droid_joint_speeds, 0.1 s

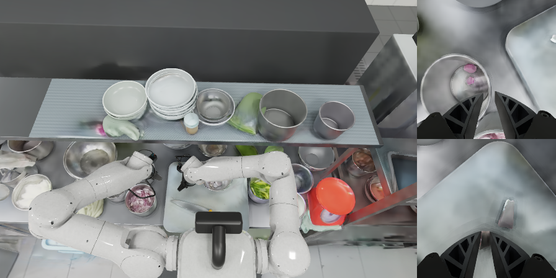R joints -3 -83 -19 -92 137 41 -49, 350 122 46, 16 19 -97, 77 -64 0, 13. L joints 121 25 -103 -125 -118 44 28, 367 296 116, 29 2 -96, -42 -90 -14, 26. Camera -81 35 1244, 49 0 -87, 2 -100 2

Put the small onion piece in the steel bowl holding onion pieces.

[0.03, 0.01, 0.02, -0.01, 0.03, 0.01, -0.01, 1.00, 0.00, 0.00, 0.00, 0.00, 0.00, 0.00, 0.00, 0.71]
